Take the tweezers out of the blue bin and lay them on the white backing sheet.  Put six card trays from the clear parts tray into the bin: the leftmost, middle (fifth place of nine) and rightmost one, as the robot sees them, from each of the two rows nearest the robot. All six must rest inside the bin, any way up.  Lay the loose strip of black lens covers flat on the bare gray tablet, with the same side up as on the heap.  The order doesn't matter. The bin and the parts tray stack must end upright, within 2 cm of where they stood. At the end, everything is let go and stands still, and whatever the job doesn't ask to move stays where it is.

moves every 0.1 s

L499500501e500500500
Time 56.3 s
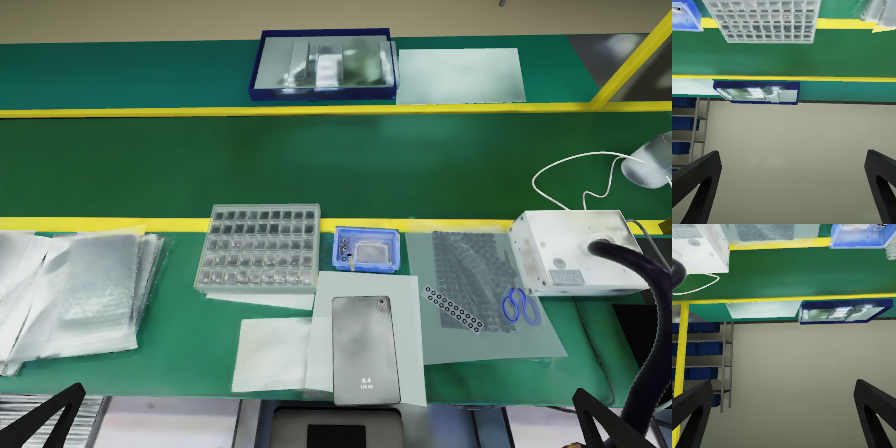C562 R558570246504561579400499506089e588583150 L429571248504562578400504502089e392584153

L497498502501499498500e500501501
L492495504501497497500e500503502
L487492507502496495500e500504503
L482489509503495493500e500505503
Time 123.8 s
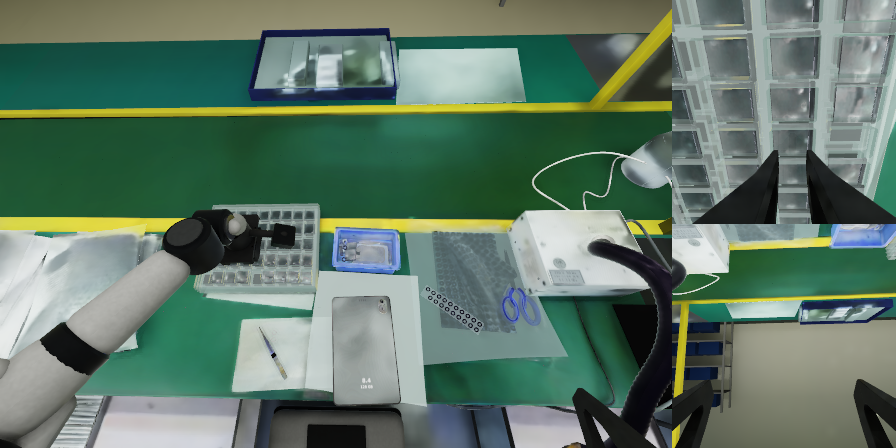C562 R558570246504561579400499506089e588583150 L449650309504600500500500400017e415574228

L500508499
L503507498
L501506498500500501500
L500506498
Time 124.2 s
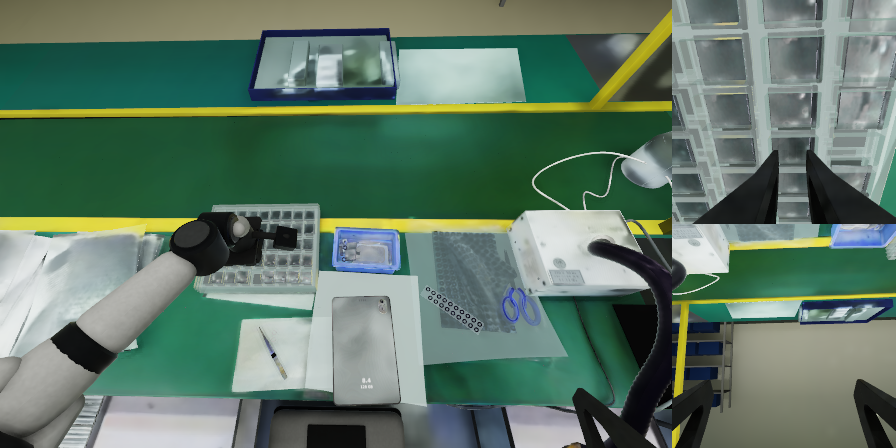C562 R558570246504561579400499506089e588583150 L449652309502600500499500400017e416575229

L501506499
L501504499
L501502499
hold
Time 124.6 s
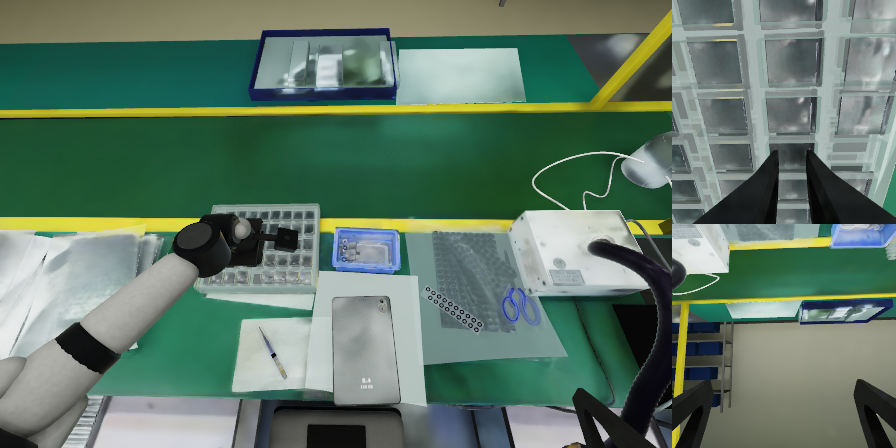C562 R558570246504561579400499506089e588583150 L449653309502600500500500400017e417575229

hold
L501501500
hold
hold
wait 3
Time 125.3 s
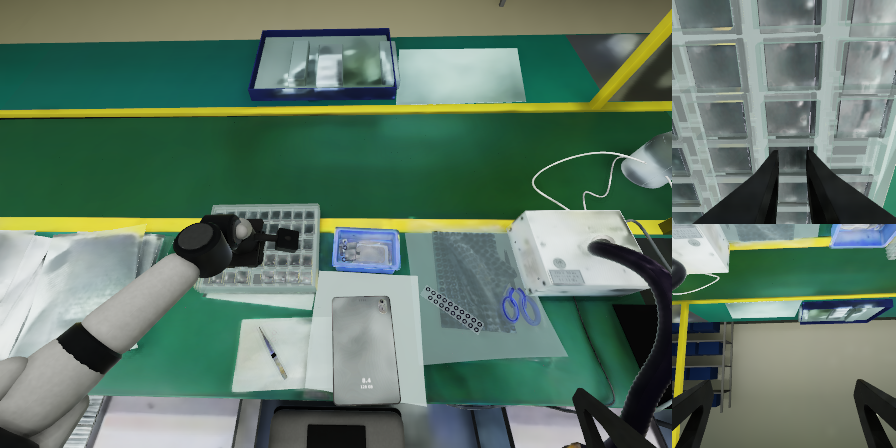C562 R558570246504561579400499506089e588583150 L449654309502600500499500400017e417575229

L499501500500500501511
L499500500500500501511
L500500500500499500506
hold
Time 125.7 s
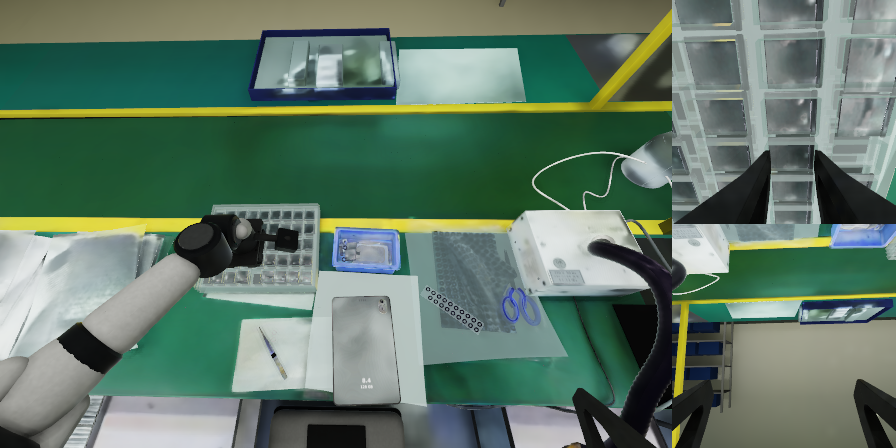C562 R558570246504561579400499506089e588583150 L449654309502600500500500400027e417575229

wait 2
L501501500
L501501500
L500503500
L500504500500500501500
L500504500
L500504499
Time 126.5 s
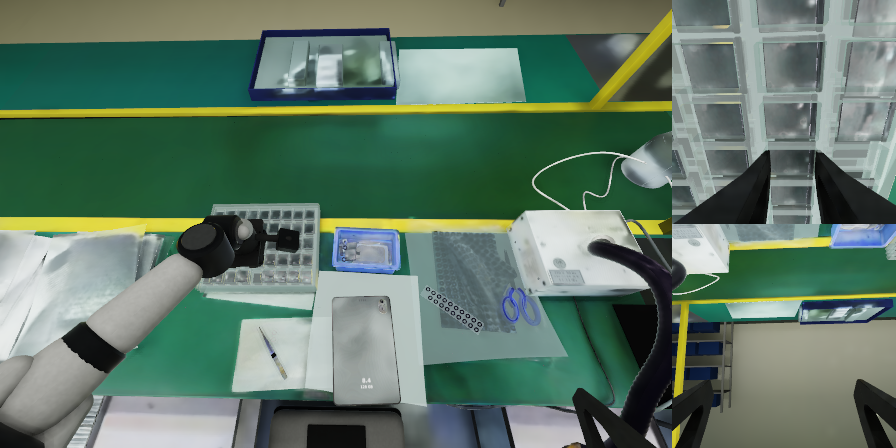C562 R558570246504561579400499506089e588583150 L449654309501600500500500400027e418576229

L499503499
L499502499
L499503499500501501495
L499503499500501501495
L499502499499500500495
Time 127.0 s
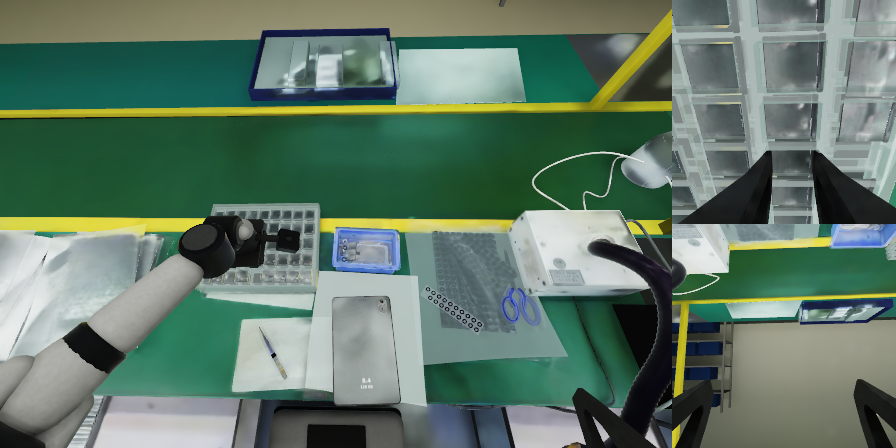C562 R558570246504561579400499506089e588583150 L449655309501600500500500400025e418576229

L499502499499500500495
L499502499499500500495
L500500500500500500508
hold
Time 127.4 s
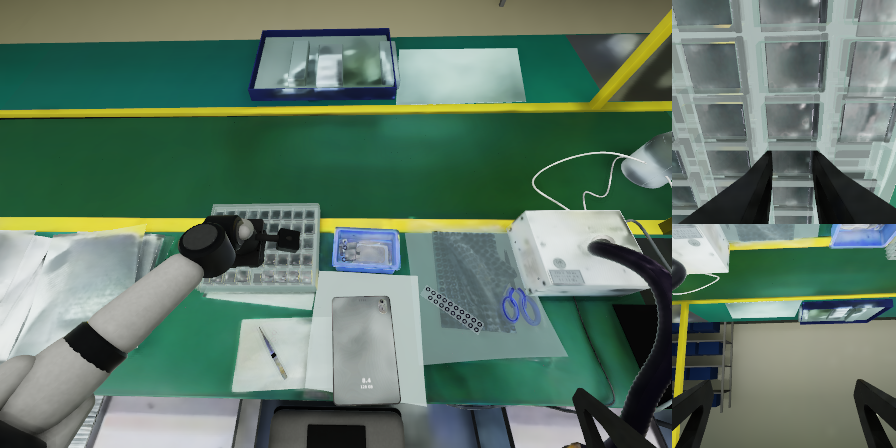C562 R558570246504561579400499506089e588583150 L449655309501600500500500400025e418576229

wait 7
L500499499
L500497500
L500494500
L501492500
L501492500
L500494500
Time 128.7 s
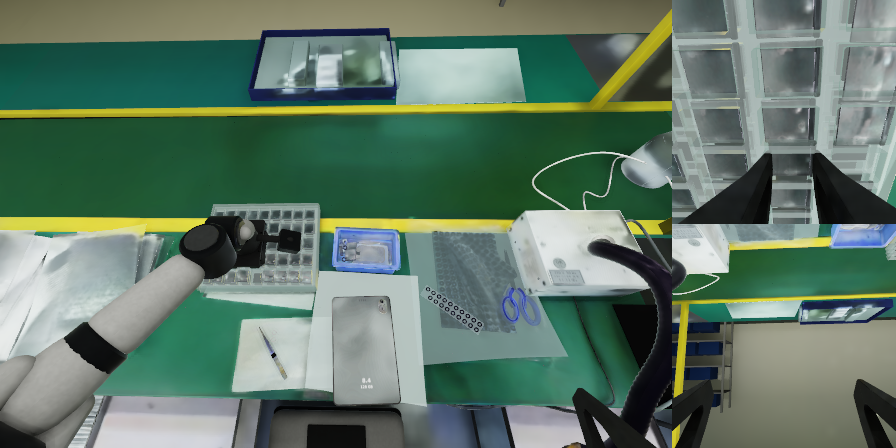C562 R558570246504561579400499506089e588583150 L450655309501600500500500400025e418576229

L498495501
L499495501
L499495501
L499495501
L499495501
L500496501
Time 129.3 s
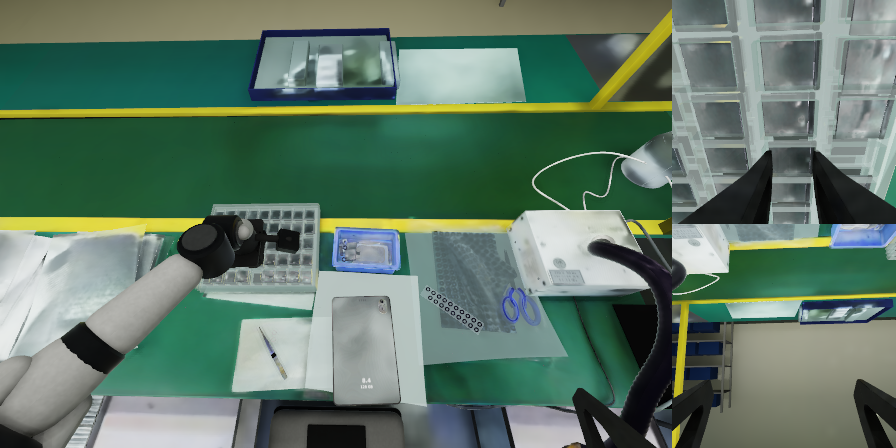C562 R558570246504561579400499506089e588583150 L449654309500600500500500400025e417575229

L501497501
hold
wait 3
L500491500
L500483500
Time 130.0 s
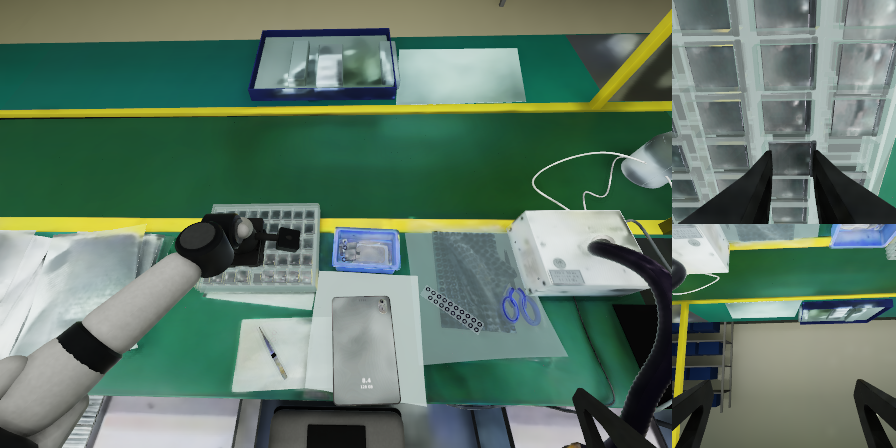C562 R558570246504561579400499506089e588583150 L450651309501600500500500400025e417574229

L506472502502501499500
L512469502503501499500
L524480504504502499500
L532493505504502498500
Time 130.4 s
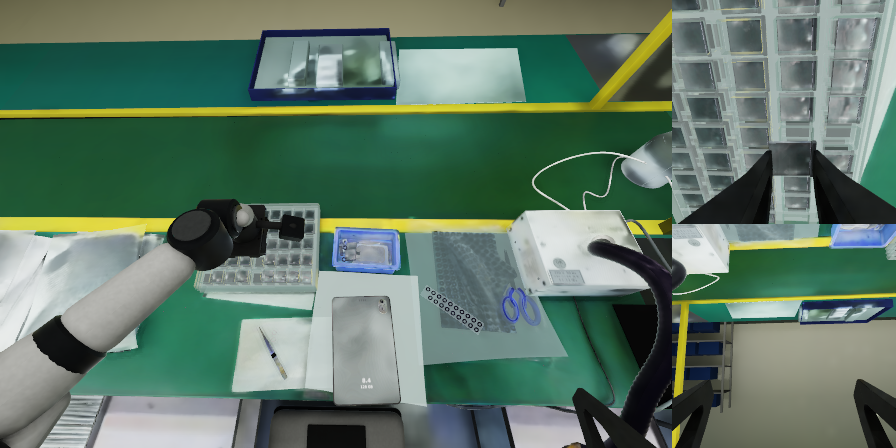C562 R558570246504561579400499506089e588583150 L455641310503600504500504400025e416570230

L535500505504502498500
L540502505504503498500
L539503506504502498500
L536503506504502498500
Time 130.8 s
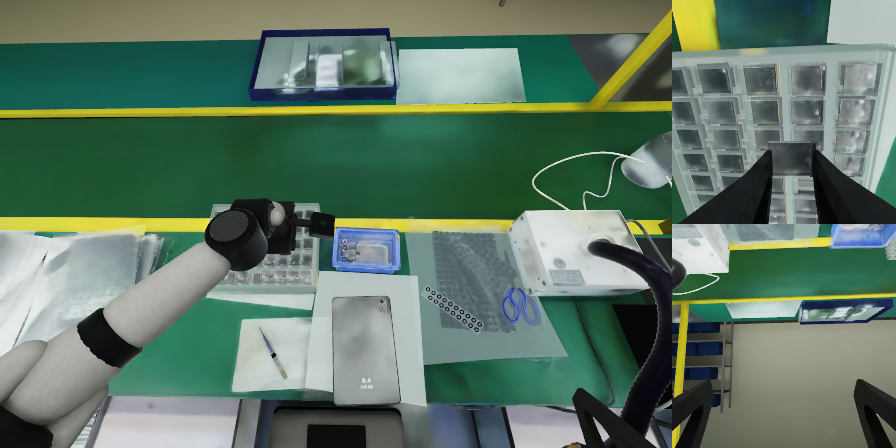C562 R558570246504561579400499506089e588583150 L471640312507599508497509400025e423572233

L534505506504502498500
L534506506504501499500
L534505505504501499500
L536504505504502498500
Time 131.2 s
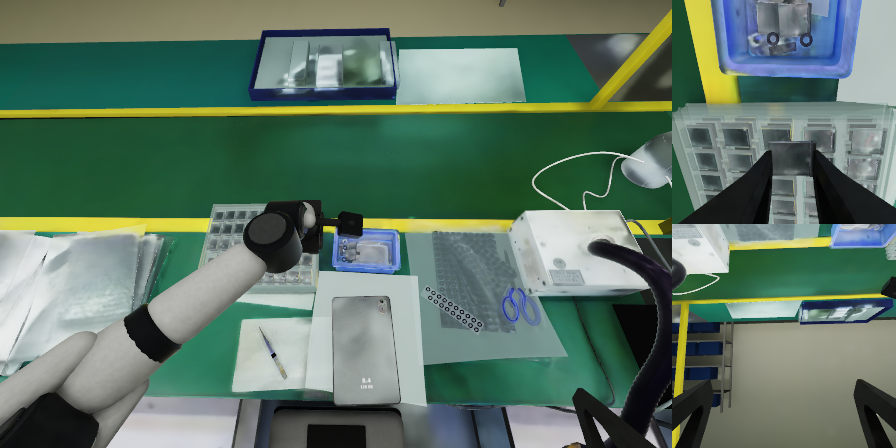C562 R558570246504561579400499506089e588583150 L484640314510599513495513401025e430575235

L536504507504502498500
L534505506504501498500
L536506505504501498500
L536508506505502498500
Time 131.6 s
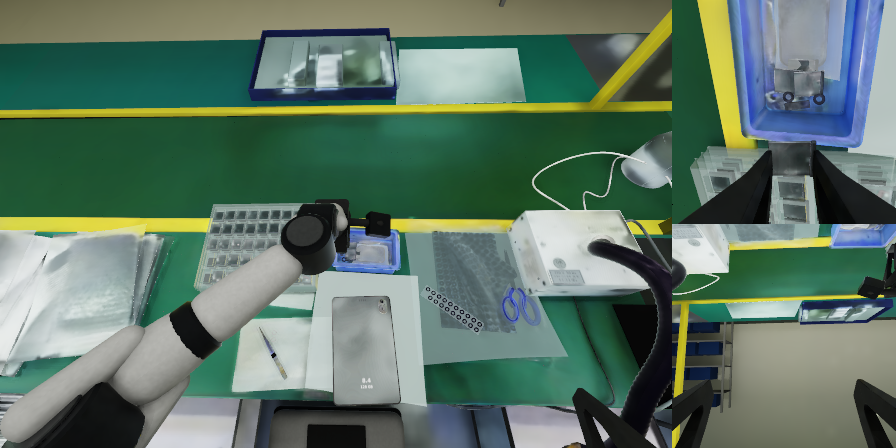C562 R558570246504561579400499506089e588583150 L497642316513598518494518402025e439577237

L533509505504502498500
L522515504
L512520504
L507522502
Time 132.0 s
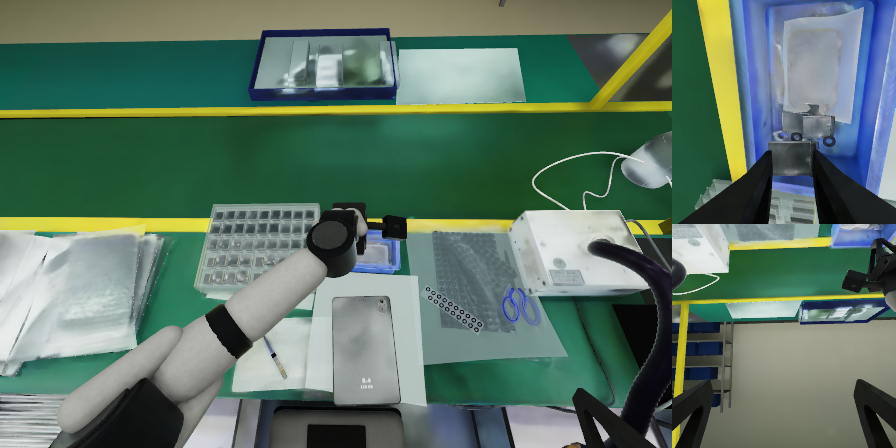C562 R558570246504561579400499506089e588583150 L504647317514597520494521402025e447580237

L506519501
L507511501
L505509501
L503509502
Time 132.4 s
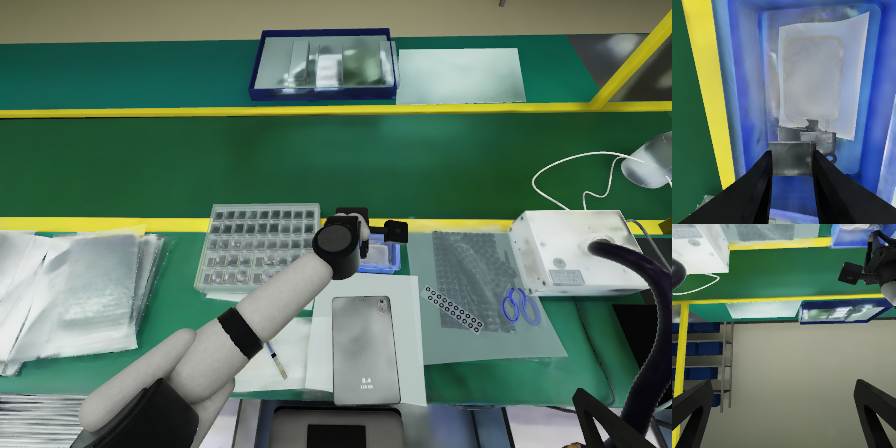C562 R558570246504561579400499506089e588583150 L505652318514597519494521402025e450581237

L502511501
L503510501
L504509501
L503509501
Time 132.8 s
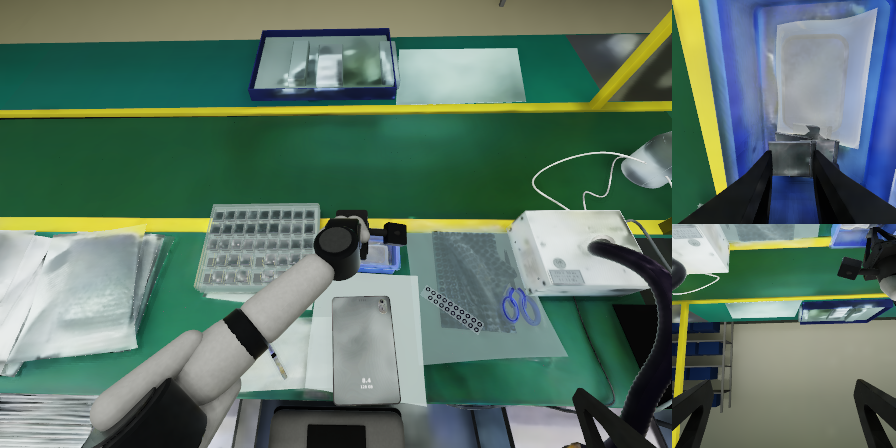C562 R558570246504561579400499506089e588583150 L506655318514597519494520402025e451582237

L503507500
L502505500501500500514
L502503501501500500509
L501502501
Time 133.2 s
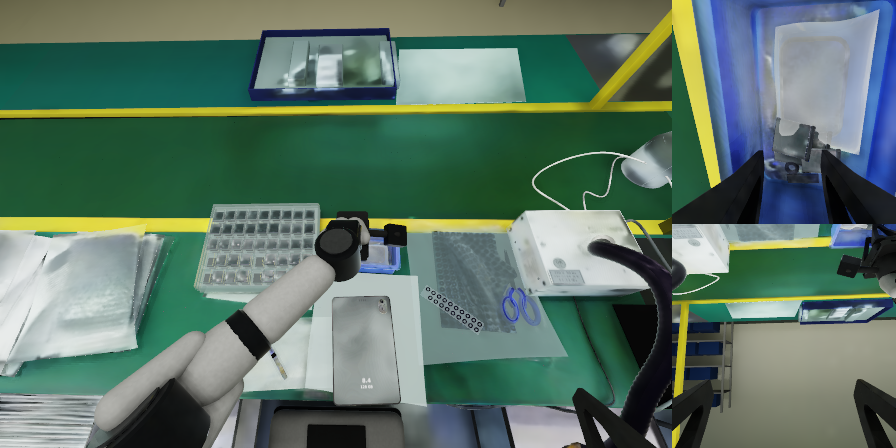C562 R558570246504561579400499506089e588583150 L506656318514597520494521402034e452583237

L501502501
L501502500
L501502500
hold
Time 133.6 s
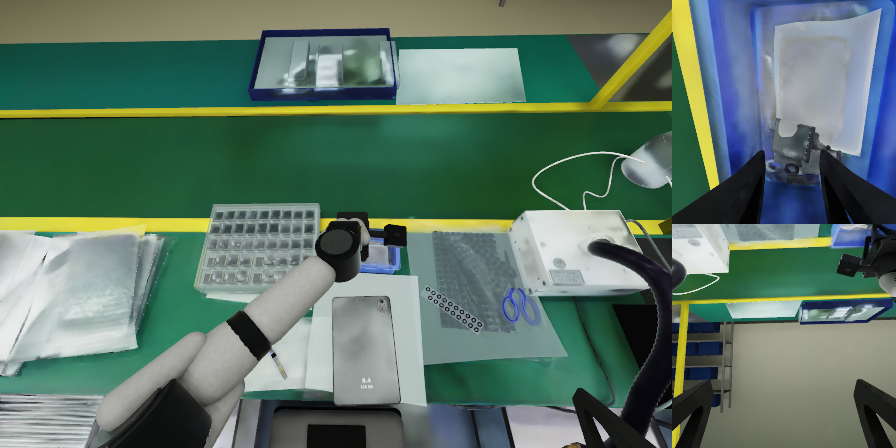C562 R558570246504561579400499506089e588583150 L506656318514597520494521402034e452583237

hold
hold
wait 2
L500488500
L500477500
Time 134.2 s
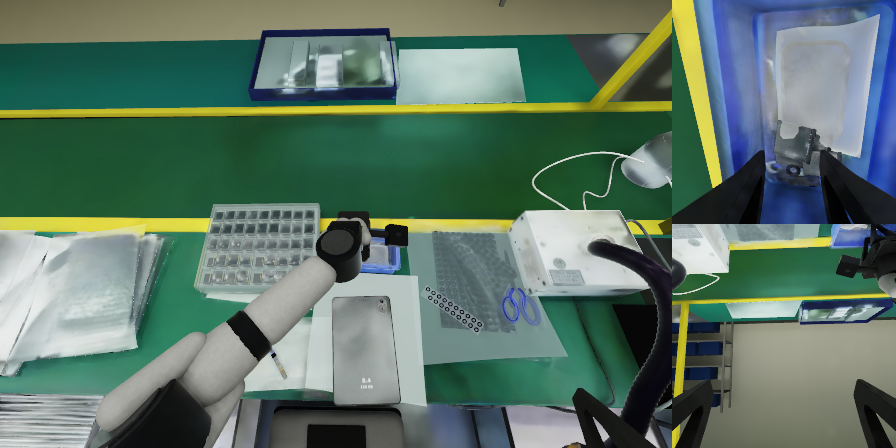C562 R558570246504561579400499506089e588583150 L507654318515597520494522403034e451582237

L499462500
L495453500
L483465493498499501495
L471481484495498502495
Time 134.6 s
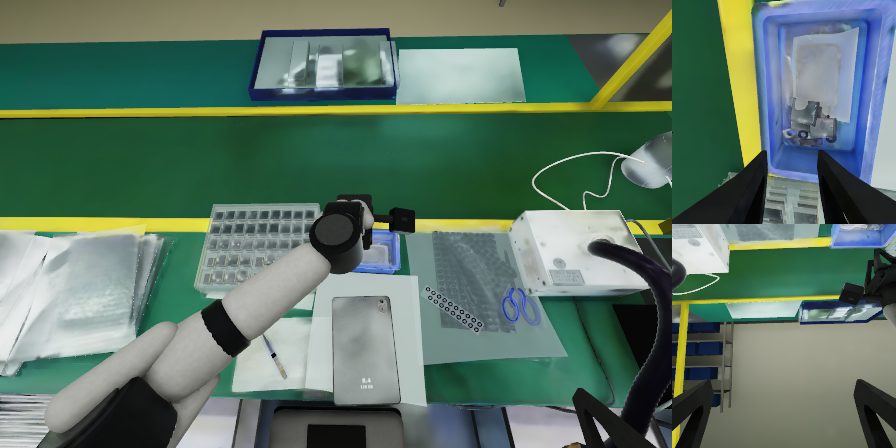C562 R558570246504561579400499506089e588583150 L505638317515597520493521403030e444577238

L466494481493497502495
L465500480492497502495
L467501479492498501495
L468501478493498501500
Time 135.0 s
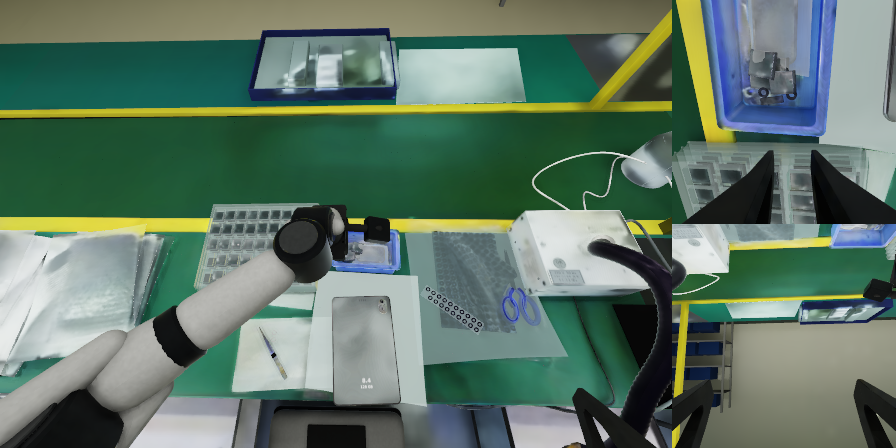C562 R558570246504561579400499506089e588583150 L493639309513599511496512401022e433576236

L465502478493497501500
L468503478492497501500
L472503481493498501500
L481502485495499501500
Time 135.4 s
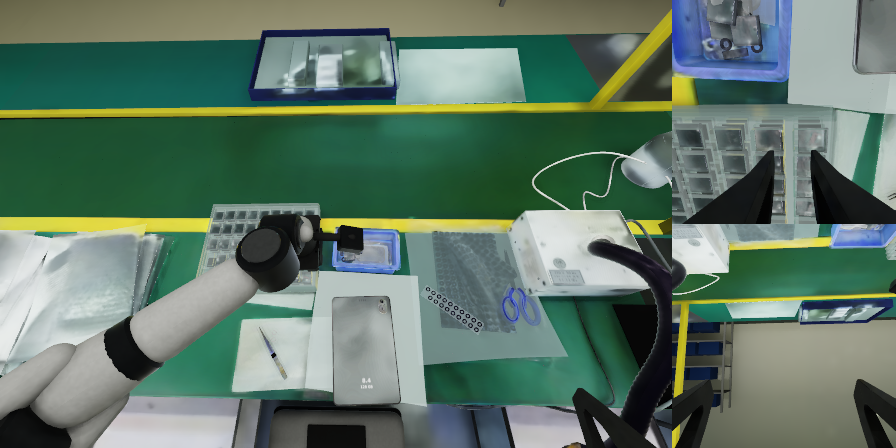C562 R558570246504561579400499506089e588583150 L482639303511599504499504400022e424574233

L488507489496499502500
L492511491497499502500
L494511492497499502500
L493510494498499502500
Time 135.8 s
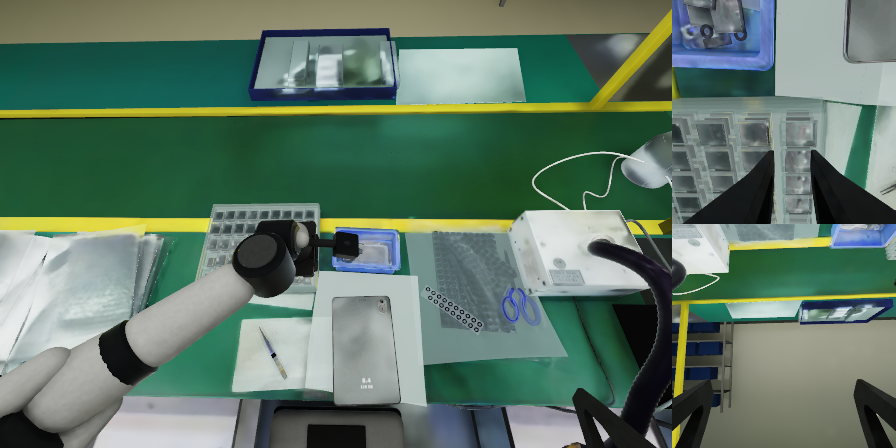C562 R558570246504561579400499506089e588583150 L480641301510600502499502400022e422574232

L493511494498499502500
L494510496
L495510498499499502500
L497509498499500503500
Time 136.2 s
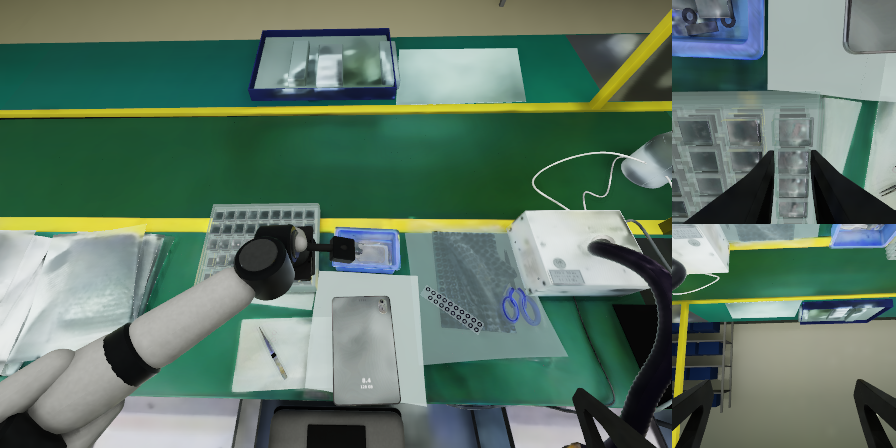C562 R558570246504561579400499506089e588583150 L477645299507600501500501400022e423575232

L499508498
L502504498
hold
hold
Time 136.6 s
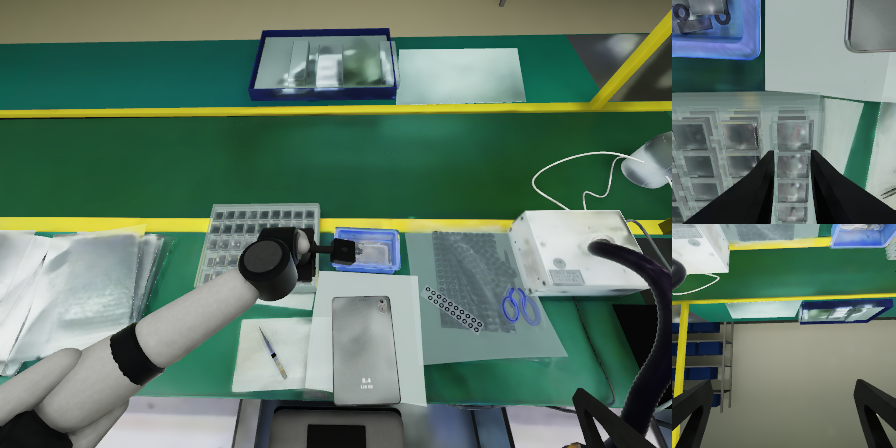C562 R558570246504561579400499506089e588583150 L478647299506600500500500400022e423576232

L499501498
L499501498
L500501498
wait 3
L499503501504499501500
L499506501507499501500
L500508500507500503500
L497509501506499505500
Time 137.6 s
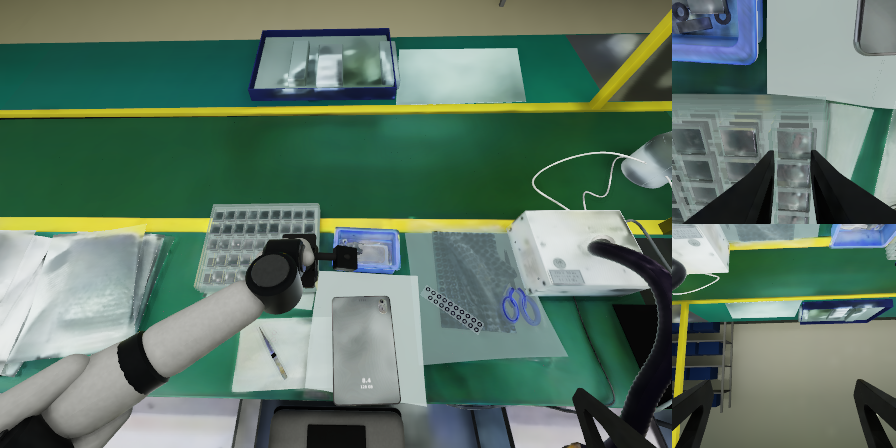C562 R558570246504561579400499506089e588583150 L477649299502600508500508400022e423578231

L499509502504499503500
L502509501
L502509500
L499509499
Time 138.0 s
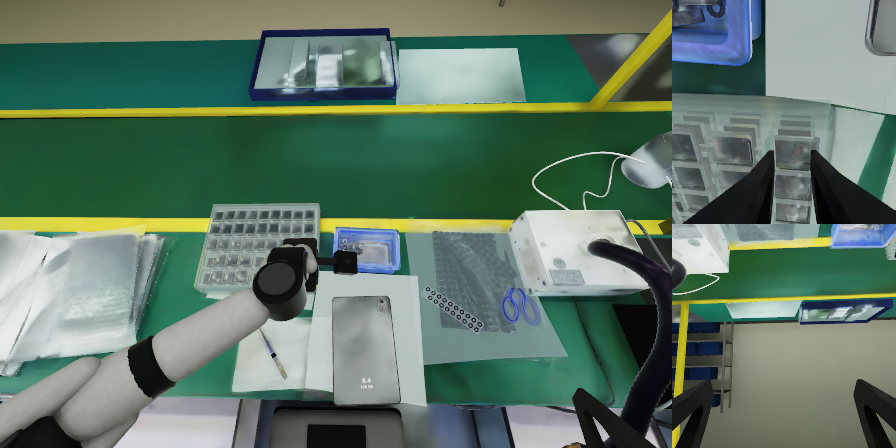C562 R558570246504561579400499506089e588583150 L477653299501599510501510401022e424580230

L500506499
L500504499
L500502500500500500494
L500502500500500500494
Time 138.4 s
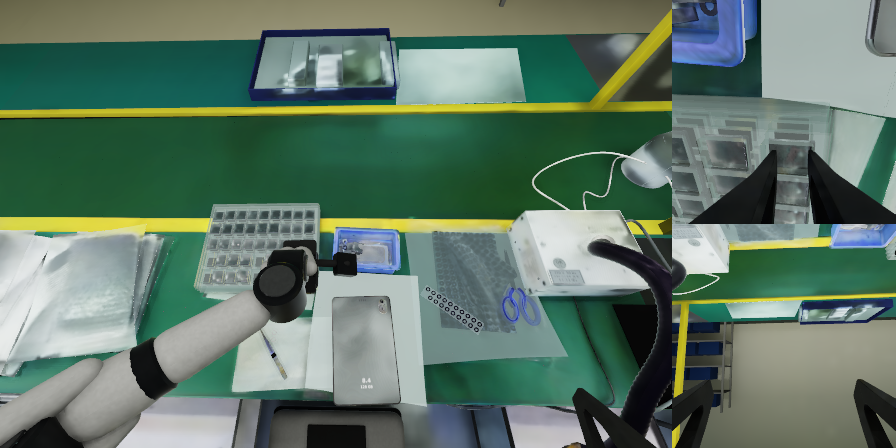C562 R558570246504561579400499506089e588583150 L477654299501599510501510401017e424580230

L500502500
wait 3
L500500501
L500498502
L500495502
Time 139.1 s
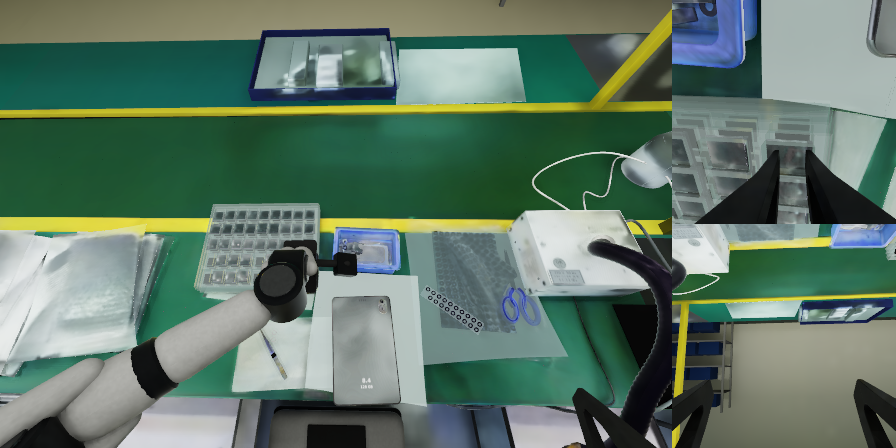C562 R558570246504561579400499506089e588583150 L477654299501599510501510401016e424580230

L500492502
L500486503
L500481502
L501476501497501496500
L499474499494500493500
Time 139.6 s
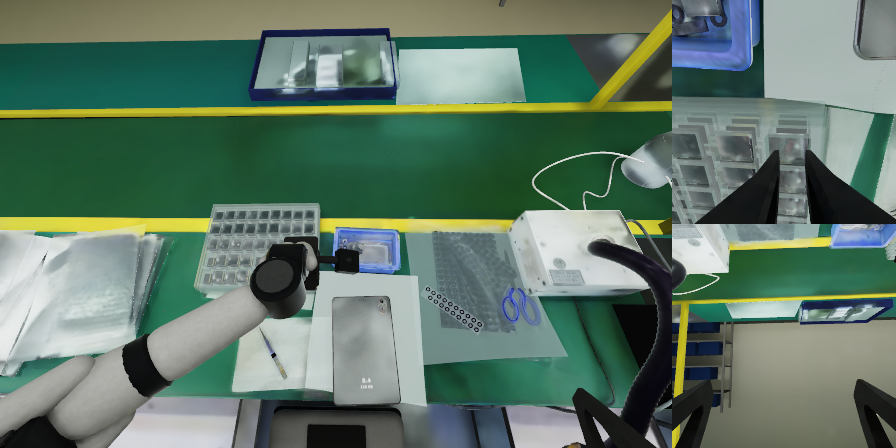C562 R558570246504561579400499506089e588583150 L478649298504600507500507400016e423578231

L495478500493499494500
L497481501493500497500
L500489500496501498500
L500493502
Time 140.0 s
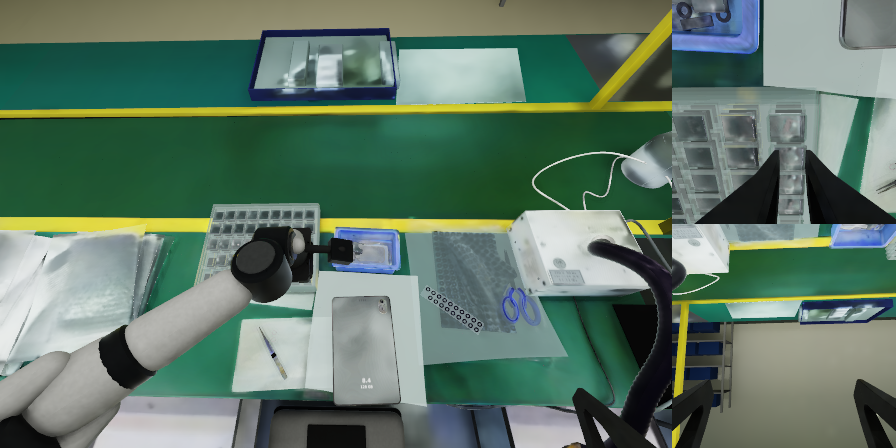C562 R558570246504561579400499506089e588583150 L477645299508600500500500400016e421575231

L501495500
L502495500
L501496500
L501495500
L500496501
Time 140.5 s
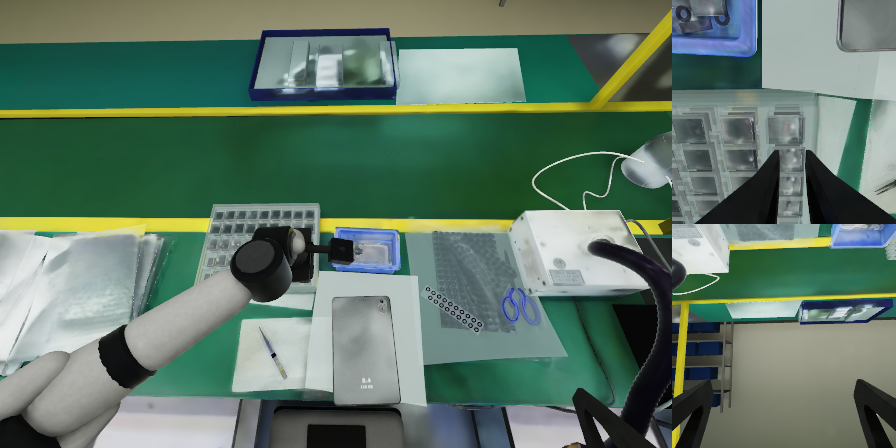C562 R558570246504561579400499506089e588583150 L477644298508600500500500400016e421575231

L500496501
L500498500
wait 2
L500503500
L500506500500500501500
L500505500
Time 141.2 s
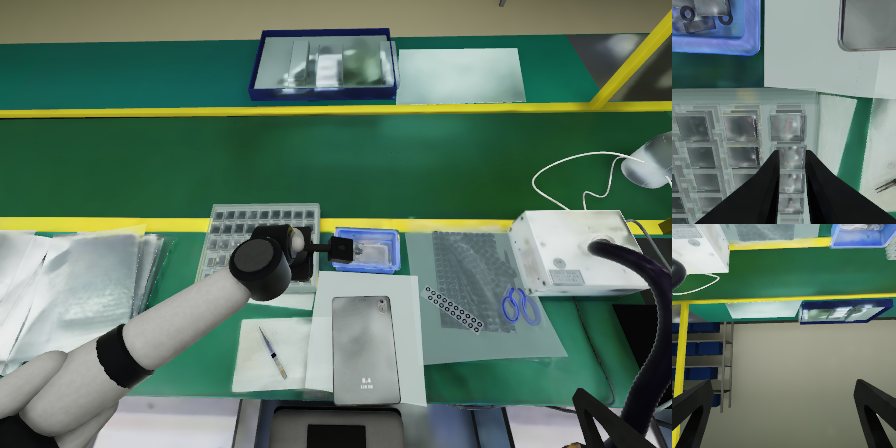C562 R558570246504561579400499506089e588583150 L477644299508600500500500400016e421575231

L500506500500500502500
L501509500
L502507500
L501506501
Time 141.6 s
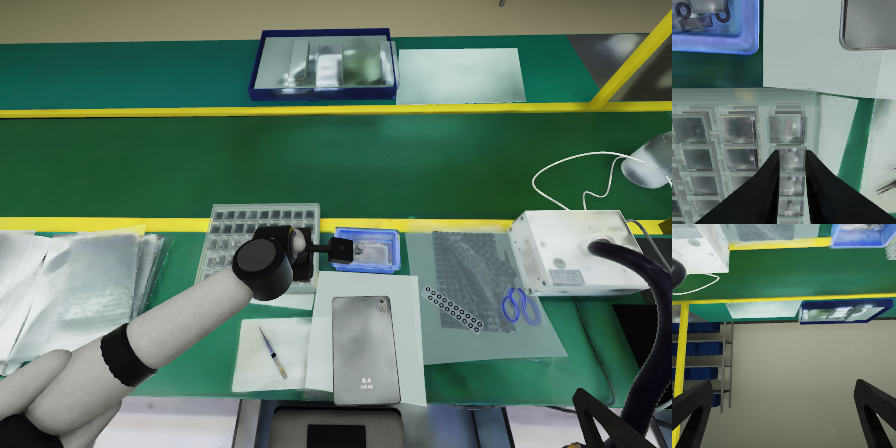C562 R558570246504561579400499506089e588583150 L477645299507600500501499400016e422575231

L501508501501500502500
L501508501
L502506500
L501504501
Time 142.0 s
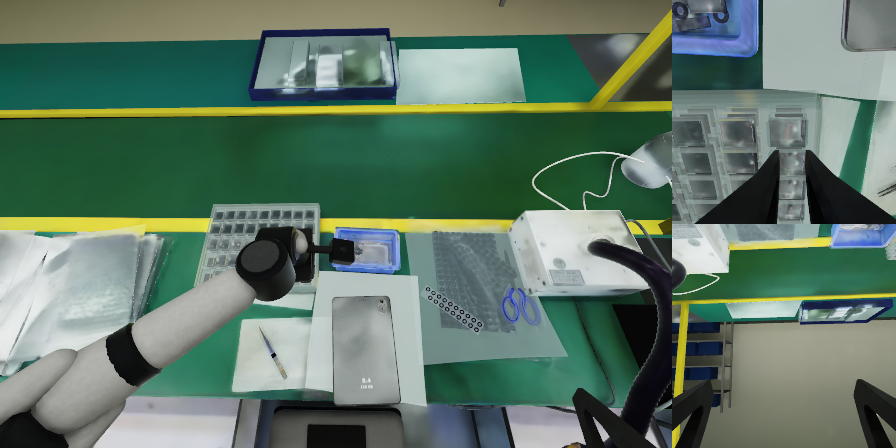C562 R558570246504561579400499506089e588583150 L477646299507600500500499400016e423575232

L500504501
L500504500
L501503499
L501502500
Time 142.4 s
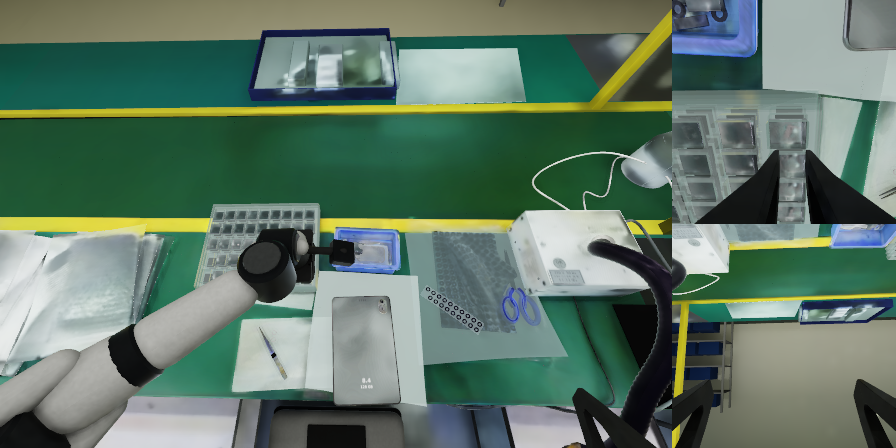C562 R558570246504561579400499506089e588583150 L477647299506600500500500400016e423576232

hold
hold
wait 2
L500502500495501501500
L500505500491501501500
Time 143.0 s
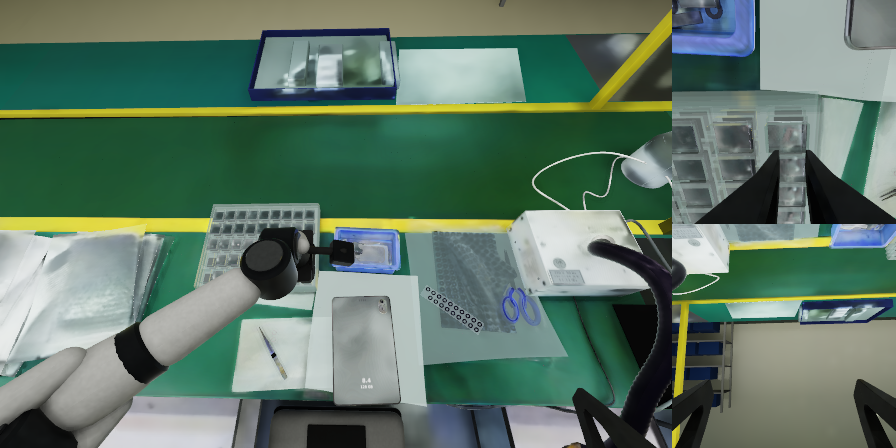C562 R558570246504561579400499506089e588583150 L477649298505600495500495400016e425576232

L502505501490501503500
L504502503493501504500
L506502503497501502500
L505505501e509494504
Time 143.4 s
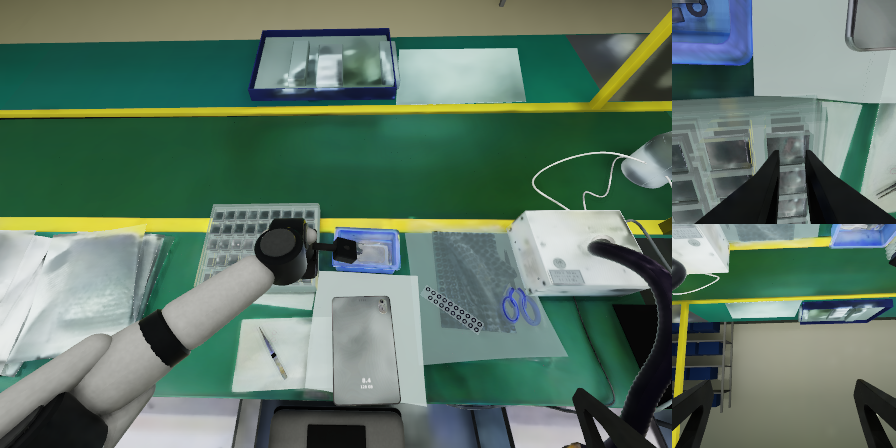C562 R558570246504561579400499506089e588583150 L477652299501599487500487401016e431575235

L501507500e505494503
L501505499
L501502499
L501503497
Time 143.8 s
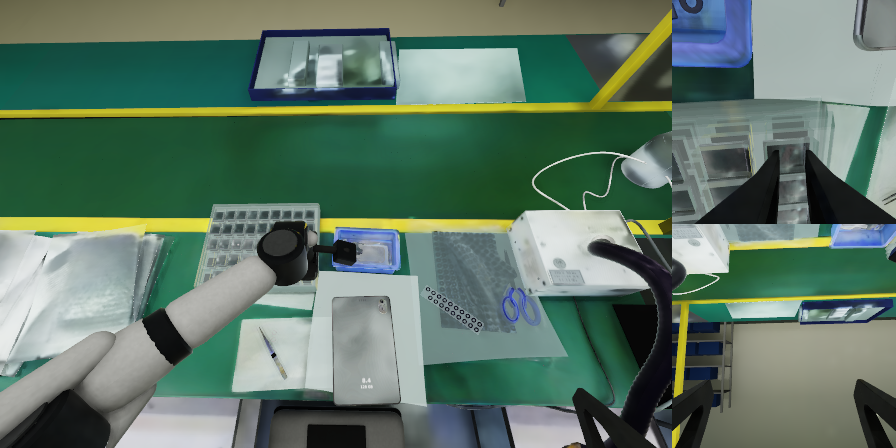C562 R558570246504561579400499506089e588583150 L477654299500599488500488401016e432575235

L501502497499500499494
L501501497499500499494
L501501497
L502501497
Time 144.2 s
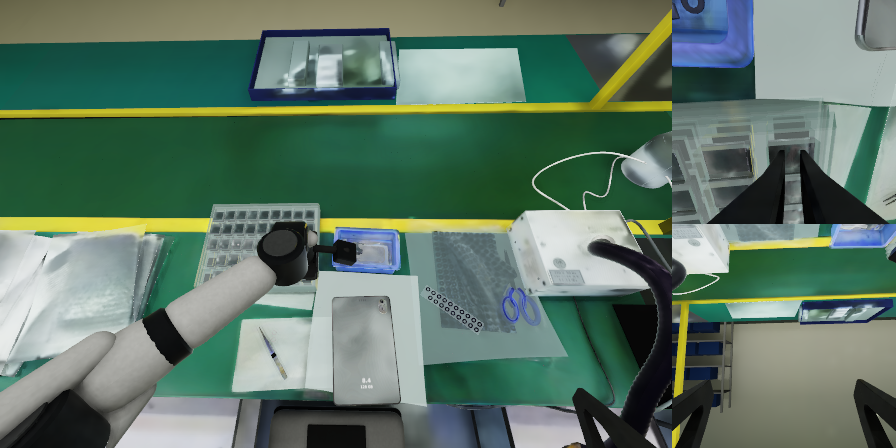C562 R558570246504561579400499506089e588583150 L477654300500599488500488401009e432575235

L502501497
L501501497
L501500498
L501498500
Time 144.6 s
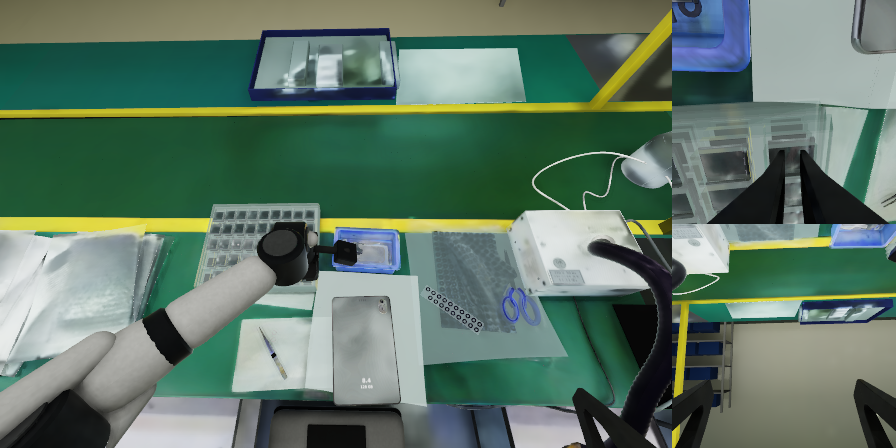C562 R558570246504561579400499506089e588583150 L477654299501599488500488401009e432574235

L501495501
L501492502
L500487502e501486503
L499482502e499483503
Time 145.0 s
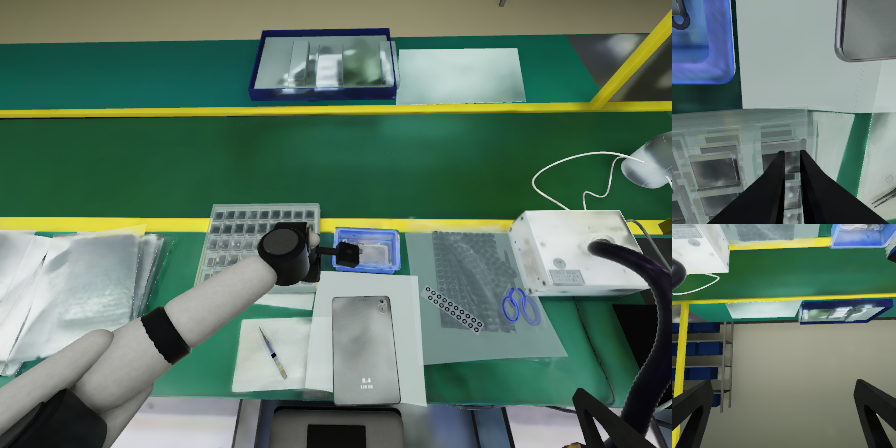C562 R558570246504561579400499506089e588583150 L479653297502599485499485401009e431573235

L496476506505500498510
L494475504509499494510
L494479503510498495506
L492485503510497498500
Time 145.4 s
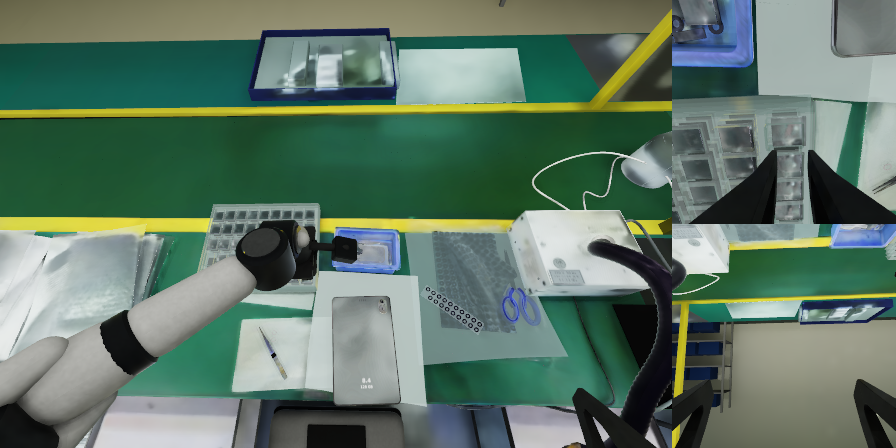C562 R558570246504561579400499506089e588583150 L478644299508600497498497400019e424569233

L495493502506498500500
L498497501
L498498501
L498499501
L497499502
L497499502
L498499501
